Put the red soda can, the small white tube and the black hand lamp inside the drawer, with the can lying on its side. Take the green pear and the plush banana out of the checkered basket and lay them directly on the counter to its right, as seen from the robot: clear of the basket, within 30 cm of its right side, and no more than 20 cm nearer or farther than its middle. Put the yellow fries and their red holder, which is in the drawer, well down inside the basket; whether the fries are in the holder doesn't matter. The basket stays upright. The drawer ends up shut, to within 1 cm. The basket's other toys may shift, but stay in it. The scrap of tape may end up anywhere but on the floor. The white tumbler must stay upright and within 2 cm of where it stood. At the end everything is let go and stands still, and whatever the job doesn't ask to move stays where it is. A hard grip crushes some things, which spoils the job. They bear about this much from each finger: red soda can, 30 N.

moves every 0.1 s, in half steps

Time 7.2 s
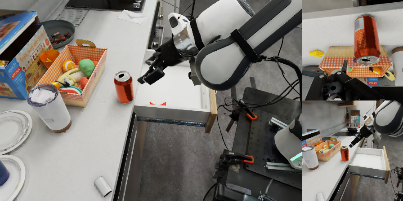C551 R495619372433572516476500403088e622512342

hold
hold
hold
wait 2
R485518505
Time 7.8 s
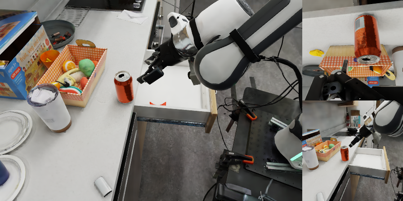C551 R494619372432572516476500403088e621512342

R468536509
R452558513
R441578517e379534483
R435588517e367542482
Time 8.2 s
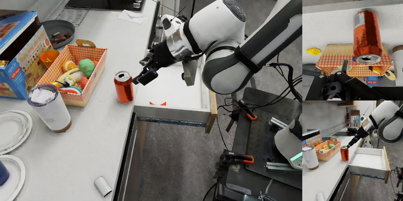C551 R489621373431571516478500402088e615514342

R433594522e361550486
R435590521e372550491
R440576519
R444556510
